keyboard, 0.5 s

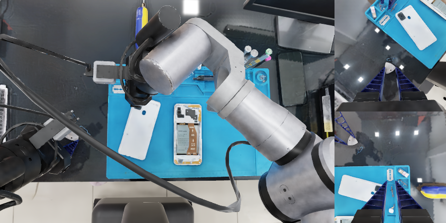R -32 650 132, -40 91 0, 0 0 100, 25. L -167 666 2, 38 87 32, 67 -1 -75, 32. Camera 693, 11 99 10, 99 -11 0

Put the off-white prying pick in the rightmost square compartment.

R> z3 L> f1 s1 x2
